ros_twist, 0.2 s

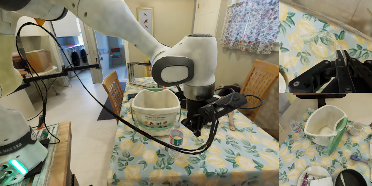R 641 -261 220, 14 -2 -99, -99 -1 -13, 2. Camera 313 -523 577, 33 84 -43, 92 -40 -6

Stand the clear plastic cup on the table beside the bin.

twist: {linear: {x: 0.002, y: -0.021, z: -0.105}, angular: {x: 0.00, y: 0.00, z: 0.00}}
gripper: {position: 0.000}
